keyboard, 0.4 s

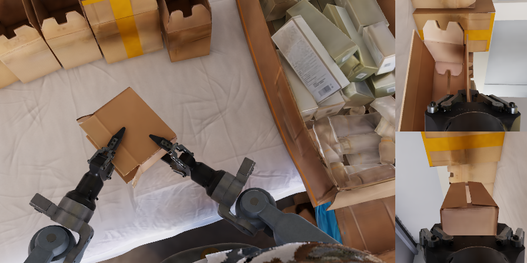R -110 908 293, -84 1 54, -3 100 -6, 85. L -175 862 306, 43 6 90, 3 -100 6, 8. Camera 1071, 0 94 33, 100 0 0

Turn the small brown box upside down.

R> x15 L> a1 f1 z12
